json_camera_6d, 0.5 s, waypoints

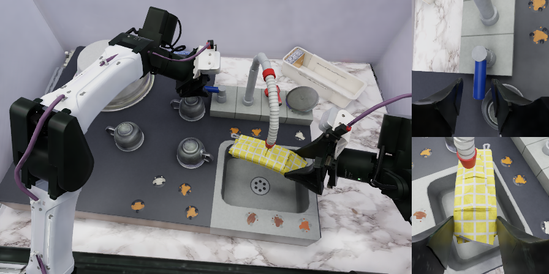R 195 56 571, -82 -16 55, 47 -74 48, 57. L 1 -140 707, 82 18 54, -5 97 -25, 38. Camera 695, 0 -52 -85
{"right": {"position": [0.195, 0.056, 0.571], "rotation": [-0.335, -0.650, -0.682, 0.471, -0.742, 0.477], "gripper": 0.057}, "left": {"position": [0.001, -0.140, 0.707], "rotation": [0.571, -0.182, -0.801, -0.048, 0.966, -0.254], "gripper": 0.038}}

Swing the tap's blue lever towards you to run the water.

{"right": {"position": [0.193, 0.061, 0.572], "rotation": [-0.323, -0.641, -0.696, 0.453, -0.751, 0.480], "gripper": 0.016}, "left": {"position": [0.002, -0.134, 0.719], "rotation": [0.581, -0.202, -0.789, -0.033, 0.962, -0.271], "gripper": 0.038}}
